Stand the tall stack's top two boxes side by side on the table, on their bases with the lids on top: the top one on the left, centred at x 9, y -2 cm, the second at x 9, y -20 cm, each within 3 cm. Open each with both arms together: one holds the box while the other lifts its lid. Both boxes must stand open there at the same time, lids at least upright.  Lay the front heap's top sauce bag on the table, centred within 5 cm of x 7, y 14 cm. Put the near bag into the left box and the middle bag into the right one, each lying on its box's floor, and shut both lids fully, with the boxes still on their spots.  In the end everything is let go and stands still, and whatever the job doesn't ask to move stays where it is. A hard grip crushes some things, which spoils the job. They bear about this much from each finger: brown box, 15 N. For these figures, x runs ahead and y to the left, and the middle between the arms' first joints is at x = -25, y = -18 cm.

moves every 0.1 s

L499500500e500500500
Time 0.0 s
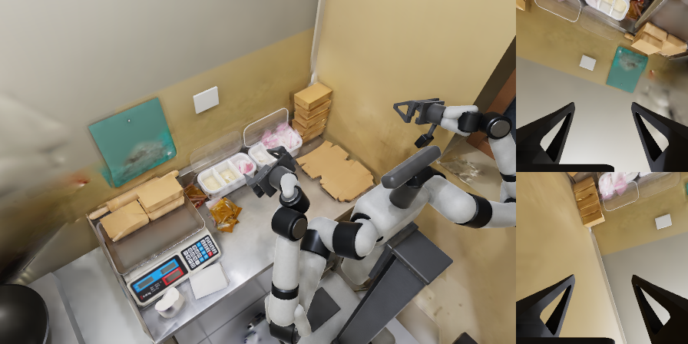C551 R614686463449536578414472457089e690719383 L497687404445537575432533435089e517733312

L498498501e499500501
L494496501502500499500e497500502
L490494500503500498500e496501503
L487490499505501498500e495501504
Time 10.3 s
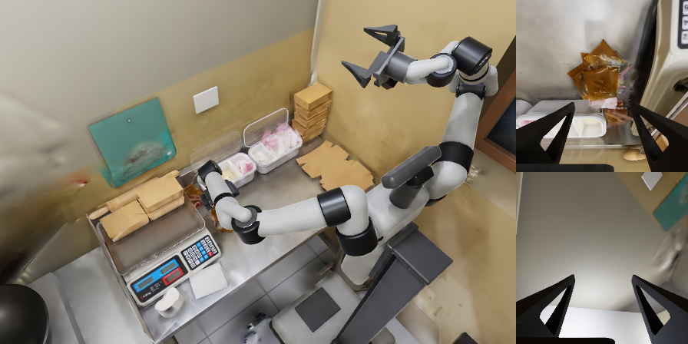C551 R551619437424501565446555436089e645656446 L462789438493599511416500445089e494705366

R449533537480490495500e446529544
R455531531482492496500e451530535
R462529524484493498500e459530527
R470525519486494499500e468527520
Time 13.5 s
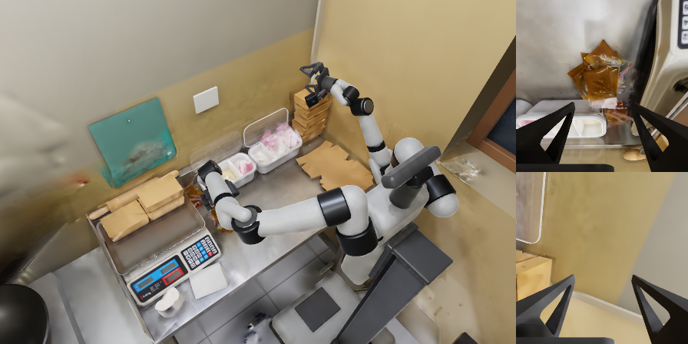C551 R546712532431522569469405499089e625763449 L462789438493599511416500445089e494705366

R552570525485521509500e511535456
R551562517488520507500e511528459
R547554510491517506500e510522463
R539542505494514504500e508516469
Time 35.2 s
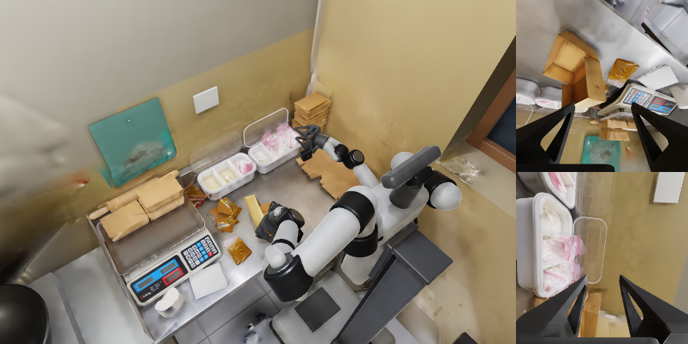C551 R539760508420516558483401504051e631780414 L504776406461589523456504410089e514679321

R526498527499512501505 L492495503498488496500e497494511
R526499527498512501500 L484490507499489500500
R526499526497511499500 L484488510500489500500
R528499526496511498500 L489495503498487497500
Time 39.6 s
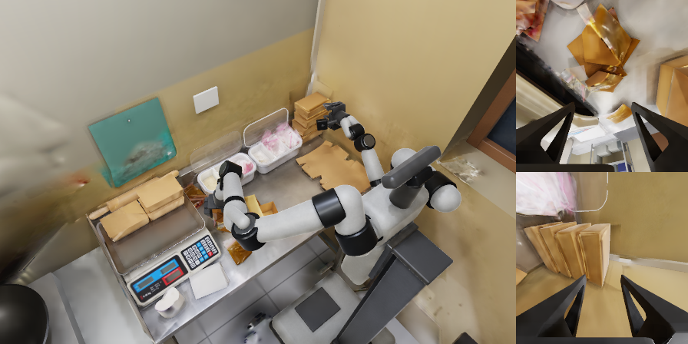C551 R572757539455532583484405528054e625779421 L467795428501600494600500503089e494712365

L500499503
L500499502
hold
hold
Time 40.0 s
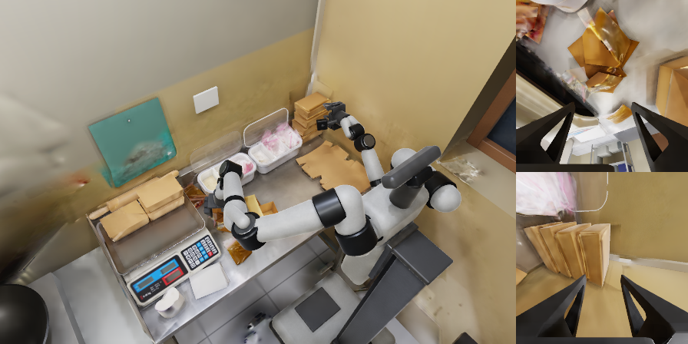C551 R572757539455532583484405528054e625779421 L467795428500600494600500502089e494713366

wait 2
L501513501
L502525501500501500500
L502523500
L504522497
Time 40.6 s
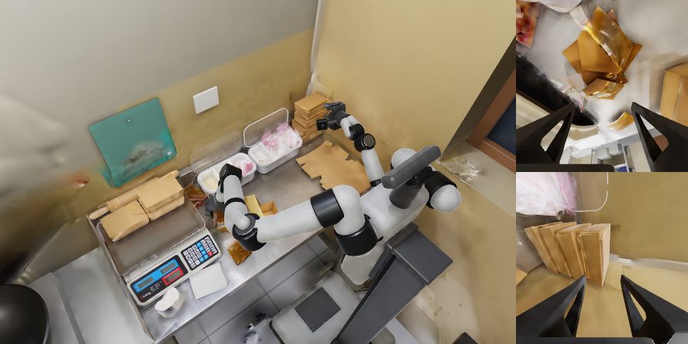C551 R572757539455532583484405528054e625779421 L467801429501600495600499502089e494716367

L501520498e502505507
L501519498e502503507
L503515498
L501510503
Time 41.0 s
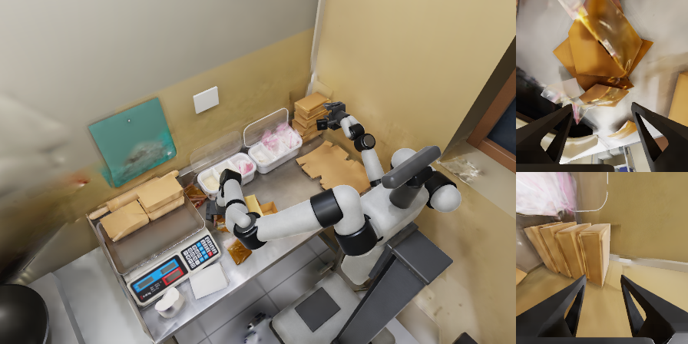C551 R572757539455532583484405528054e625779421 L467807429500600495600500501089e495717369

L501510501
L501509498
L500508498
L500509499
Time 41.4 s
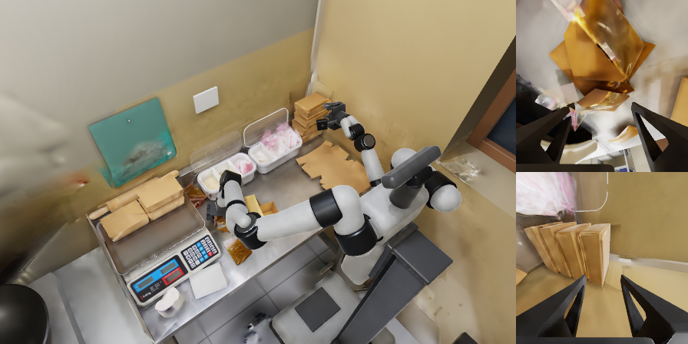C551 R572757539455532583484405528054e625779421 L467809429501600495600499502089e495719370

L501510499
L501511498e502501505
L500509498e501499505
L501504498
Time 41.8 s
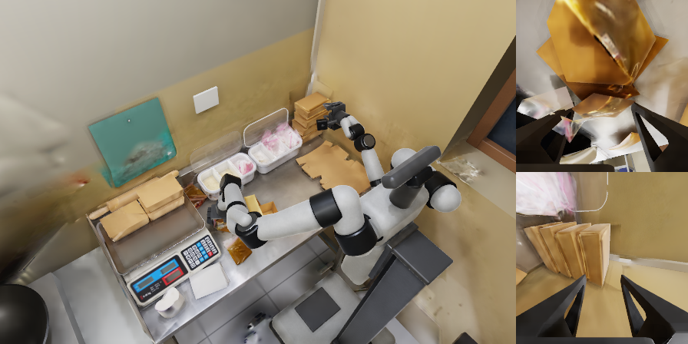C551 R572757539455532583484405528054e625779421 L467813428501600494600499502089e496719371

L500499502
L500499501500500500495
L501501500499500500495
L501501500500500500495
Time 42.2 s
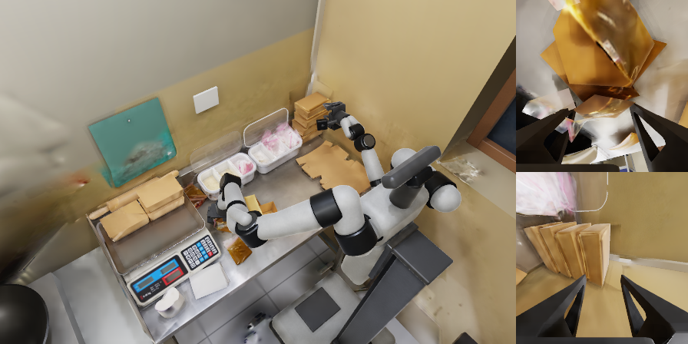C551 R572757539455532583484405528054e625779421 L467813429500600495600500502084e496719371

L501500500500500500495
L499500498499500500495
L500501498499500500495
L500500499500500500495
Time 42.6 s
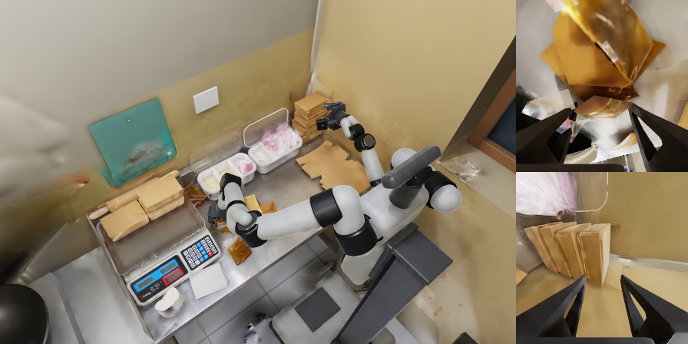C551 R572757539455532583484405528054e625779421 L467813429500600494600500502079e496719371

L500500500500500500495
L500500499500500500495
L500500500500500500508
hold
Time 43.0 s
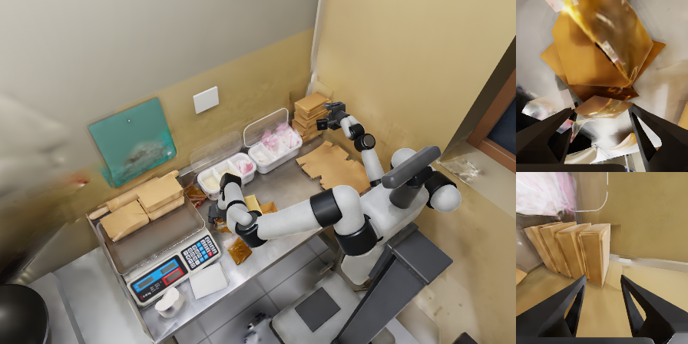C551 R572757539455532583484405528054e625779421 L467813429500600494600500502079e496719371

hold
hold
R500514504507499504500 L500486499
R499527507513498507500 L500472499
R497530509509499505500 L499461500500504501500
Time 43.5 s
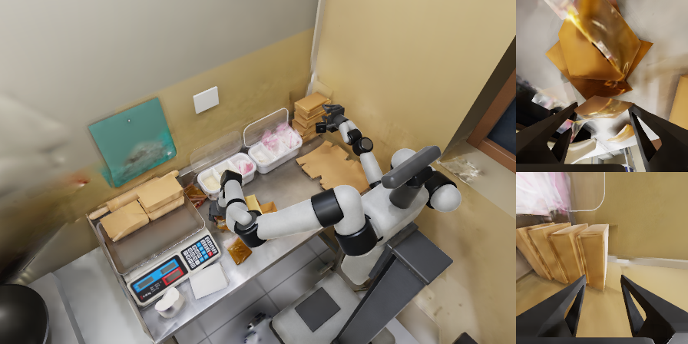C551 R572763541452520585491402518054e625779420 L468807429500600494600500500079e495716370

R496521511505499502500 L499459500500507501500
R495503508504499501500 L501473499499505500500
R492495510503499500500 L502473498499509501500
R490496513 L508469497498515501500
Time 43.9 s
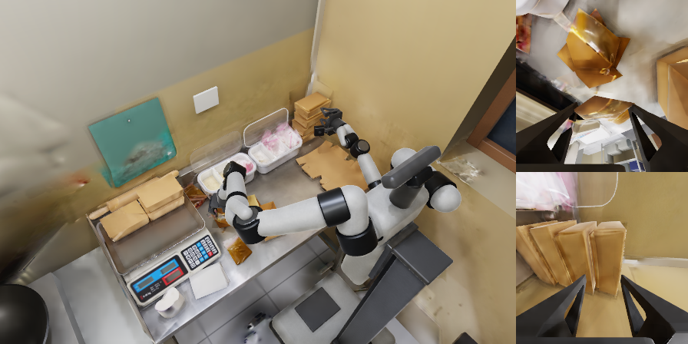C551 R570768545452518586492402516054e624779422 L471796428500600492599499488079e495706367

R491497510 L505473501500511501500
R492496510 L501469505501511503500
R492497514501500499500 L506467501500516502500
R493497511 L506474501500512500500
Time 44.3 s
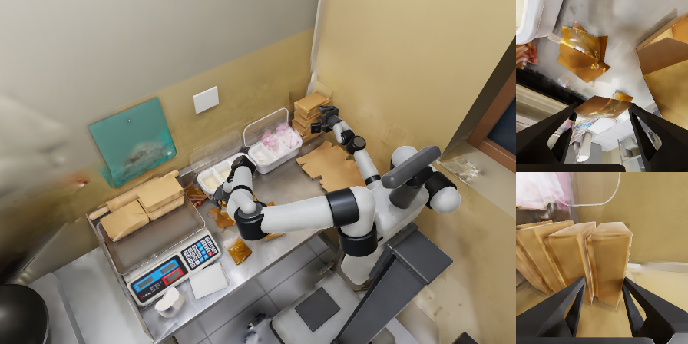C551 R568768550451518585492402516054e622777427 L474785429498600492595500469079e496696364

R496494504 L504471503501512501500
R498498500 L510469500500516502500
L520469500499519502500
L524471504500519502500
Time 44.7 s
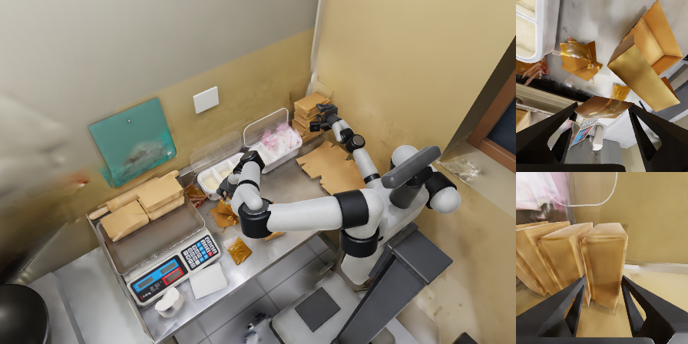C551 R567767551451518586492402516054e622777428 L480775429494600492586501448079e499686360

R500499500501500499495 L531483503499518501500
R500499500500500500495 L533492501499516501500
R500499500500500500495 L530497501499513500500
R500500500500500500495 L530498502500512501500
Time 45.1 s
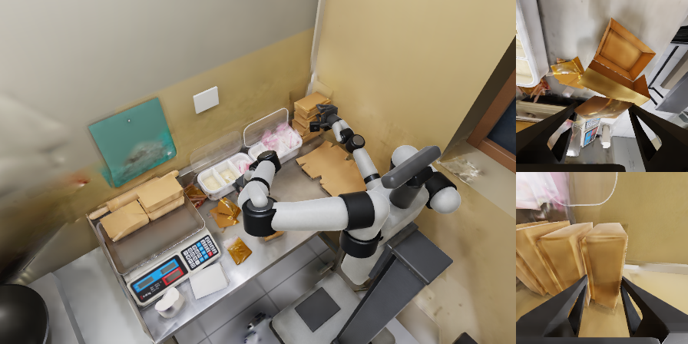C551 R567767551451518586491402516048e622777428 L493772429493599492573500432079e501682359

R499499500500500500495 L532498503500513501500
R499499500500500500495 L534499502500513501500
R500499500500500500495 L532501504500514502500
R500499500500500500495 L534504505500516502500
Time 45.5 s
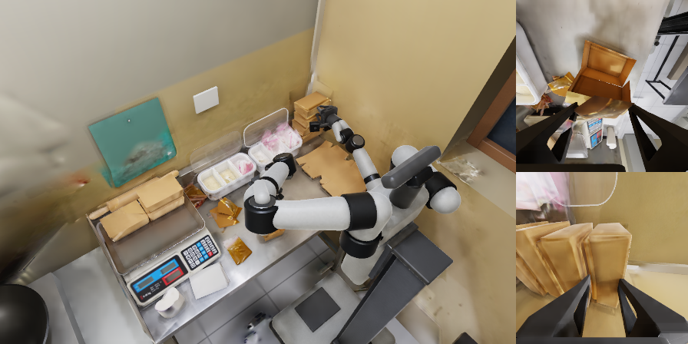C551 R567767551451518586492402516040e622777428 L506773429491599492560499420079e502681360

R500499500500500500495 L527504505500514501500
L518514504501513501500
L511521504501512502500
R500500500500500500508 L510521501500510501500
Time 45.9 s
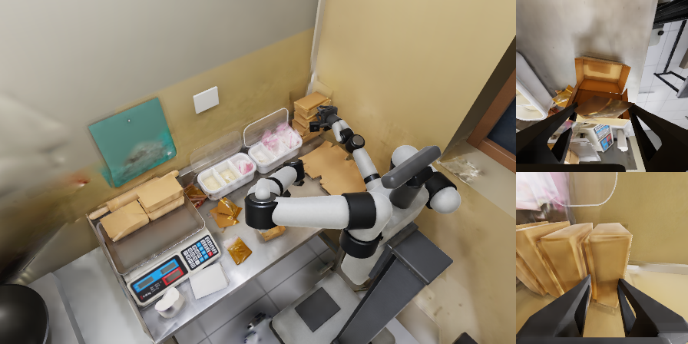C551 R567767551451518586492402516039e622777428 L512777429488599494547500412079e502682363

L507518502500508500500
L501516503500506500500
L500516501500505500500
L499514501500504500500
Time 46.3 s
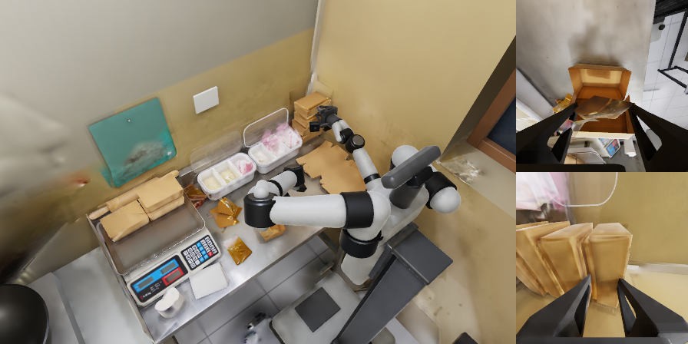C551 R567767551451518586492402516039e622777428 L514784429488599494539499408079e501685365

L500511501500503500500
L500510502500503501500
L501509501501503500500
L501509502501503500500
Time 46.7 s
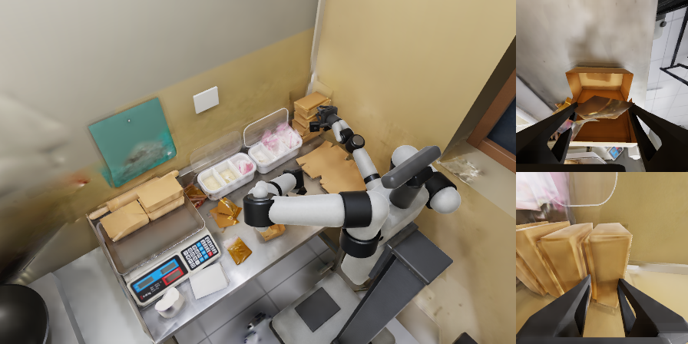C551 R567767551451518586492402516039e622777428 L514787429487599494535499407079e501686366

L499509501500503500500
L499507501
L501504501
L501502501
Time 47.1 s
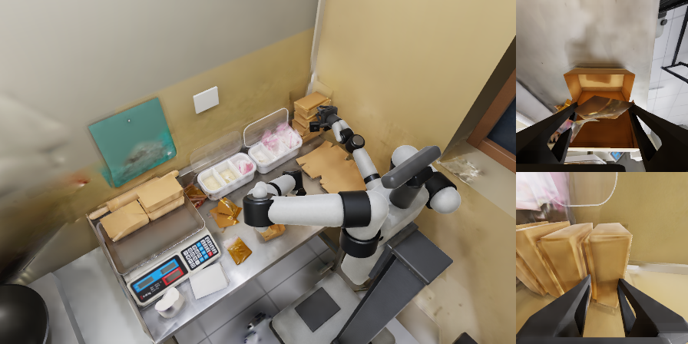C551 R567767551451518586492402516039e622777428 L514789429487599494534499406079e500687367

L500502501
L500502501
hold
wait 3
L496513499499501504500
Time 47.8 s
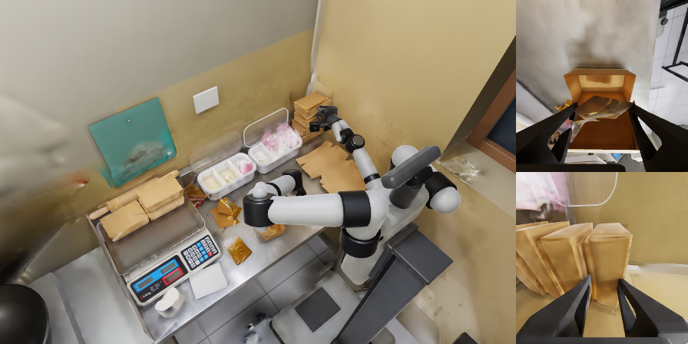C551 R567767551451518586492402516039e622777428 L514790430486599495533500406079e500688368

L492525498498501508500
L494531496496500509500
L496528498497500507500
L498523501499501505500
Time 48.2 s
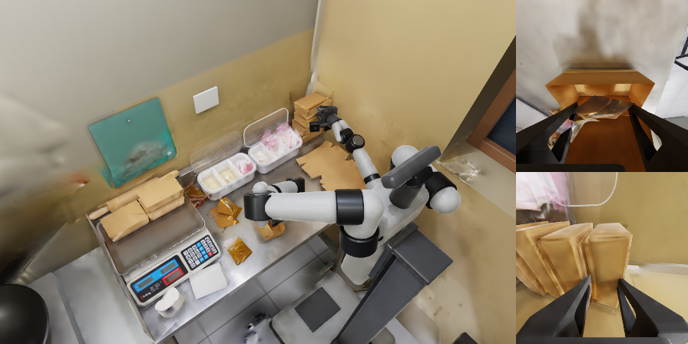C551 R567767551451518586492402516039e622777428 L511801429476597492532500405079e501695375

L499520499499500503500
L499519499499499502500
L499519500499499502500
L499511499
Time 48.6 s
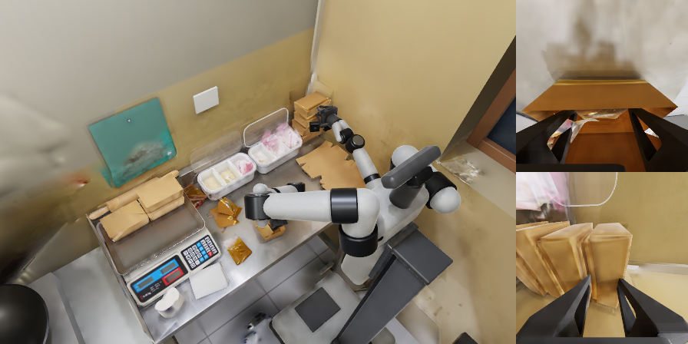C551 R567767551451518586492402516039e622777428 L511809429474596490532499405079e501701379

L500503499
L499499500500500501514
L498498500
L498498500
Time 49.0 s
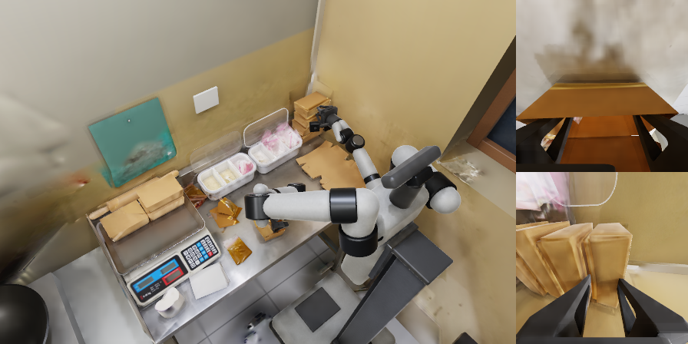C551 R567767551451518586492402516039e622777428 L511810429473596490532499405088e501702379

L499499500500499501495
L499499500500500500495
L500500500500500500495
hold
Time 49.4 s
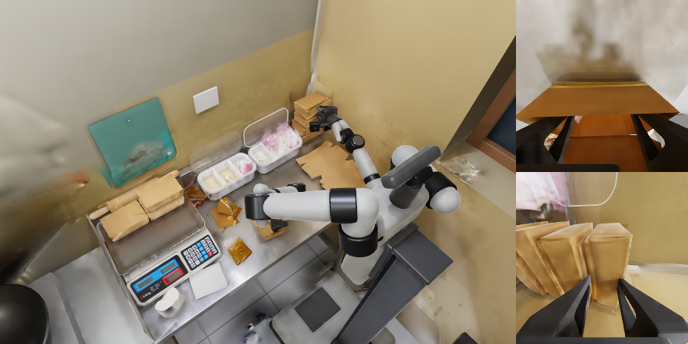C551 R567767551451518586492402516039e622777428 L511810428473596490532499405083e501701379

hold
hold
L501485501500500499500
L503470501
L505461501502500495500
